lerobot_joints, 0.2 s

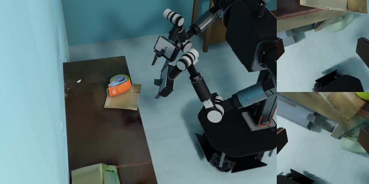R joints 154 -110 -106 -85 6 121 6, 605 -63 159, 46 21 -86, 42 -91 0, 74. L joints -139 -106 119 -97 -25 117 -33, 665 143 169, 26 -39 -88, -36 -89 29, 74. Torso joints 496. Base. Camera 1101 1495 1516, -17 -70 -69, -97 24 0
{"right_j1.pos": 154.4, "right_j2.pos": -109.7, "right_j3.pos": -105.9, "right_j4.pos": -85.4, "right_j5.pos": 6.3, "right_j6.pos": 120.8, "right_j7.pos": 5.6, "right_grip.pos": 100, "left_j1.pos": -138.9, "left_j2.pos": -106.0, "left_j3.pos": 119.4, "left_j4.pos": -97.0, "left_j5.pos": -25.4, "left_j6.pos": 116.9, "left_j7.pos": -33.1, "left_grip.pos": 100, "t1.pos": 496.4, "forward.pos": 0.0, "left.pos": 0.0, "turn_left.pos": 0.0}

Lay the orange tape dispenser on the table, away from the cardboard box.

{"right_j1.pos": 154.4, "right_j2.pos": -109.7, "right_j3.pos": -105.9, "right_j4.pos": -85.4, "right_j5.pos": 6.3, "right_j6.pos": 120.8, "right_j7.pos": 5.6, "right_grip.pos": 100, "left_j1.pos": -138.9, "left_j2.pos": -106.0, "left_j3.pos": 119.4, "left_j4.pos": -97.0, "left_j5.pos": -25.4, "left_j6.pos": 116.9, "left_j7.pos": -33.0, "left_grip.pos": 100, "t1.pos": 496.4, "forward.pos": 10.1, "left.pos": 0.3, "turn_left.pos": -0.1}
